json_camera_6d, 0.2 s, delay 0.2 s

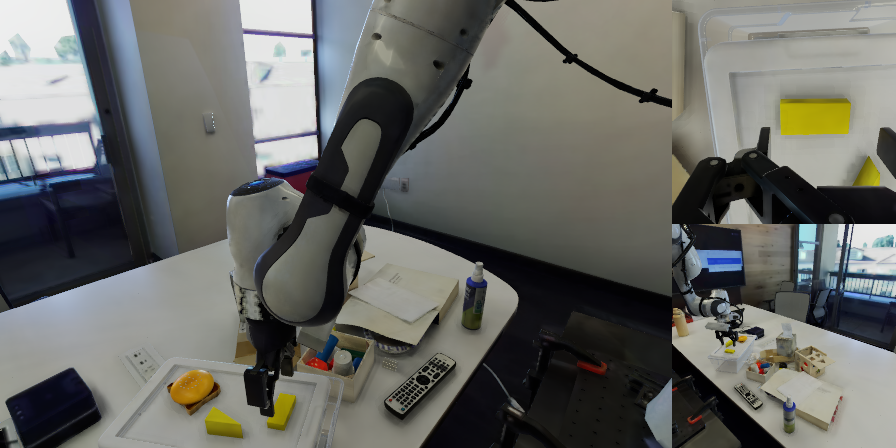R -92 270 592, 3 93 37, -24 37 -90, 78. Camera 629, -3 -93 -37
{"arm": {"position": [-0.092, 0.270, 0.592], "rotation": [0.969, 0.064, -0.237, -0.243, 0.367, -0.898], "gripper": 0.078}}

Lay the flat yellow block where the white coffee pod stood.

{"arm": {"position": [-0.091, 0.277, 0.595], "rotation": [0.970, 0.063, -0.235, -0.241, 0.368, -0.898], "gripper": 0.078}}
